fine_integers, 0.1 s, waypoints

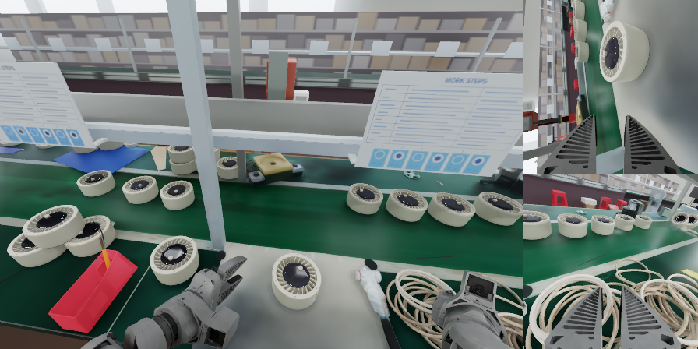R 147 -469 112, 52 -64 -56, -65 -72 22, 31. L 230 80 110, 77 -44 -47, -41 23 -88, 49. Base. Camera -115 24 648, 84 -1 -55, 0 -100 1
14728,-46927,11200,22835,-7281,10671,3068,22953,7998,11006,-11662,20061,-12126,4926,0,0,0

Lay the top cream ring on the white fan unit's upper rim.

15645,-47500,9595,22882,-7309,10655,3244,22984,8007,10997,-11610,20035,-12102,5034,-24,4,-1
